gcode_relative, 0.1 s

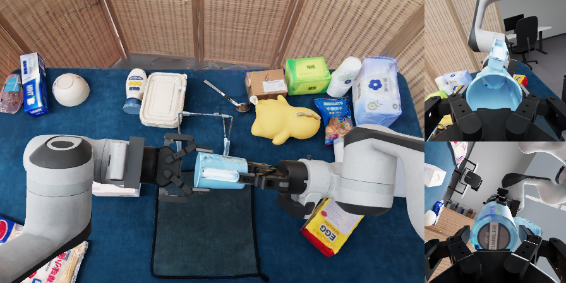R 409 -42 252, -8 97 21, -49 -22 85, 79. L 402 18 268, 7 -97 -21, -97 -2 -25, 70. Camera 235 -4 841, 38 3 -93, 10 -99 1

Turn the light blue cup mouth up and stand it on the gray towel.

T1 G91 G1 X0.9 Y-7.2 Z-1.7 A0.0 B0.0 C-0.2 S85.0
T2 G91 G1 X-0.9 Y4.1 Z0.8 A0.0 B0.0 C0.0 S30.0
